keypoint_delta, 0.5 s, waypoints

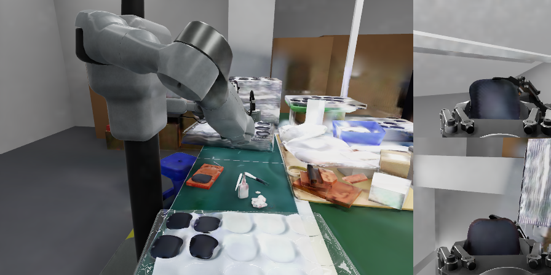R 99 125 1002, 1 -26 96, 14 96 26, 76. L 103 126 1004, 48 -42 -77, -75 26 -61, 76. Camera 473, 0 31 95, 100 0 0

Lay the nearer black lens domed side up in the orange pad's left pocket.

R499500500502509503500488498 L500501500490505492511498508
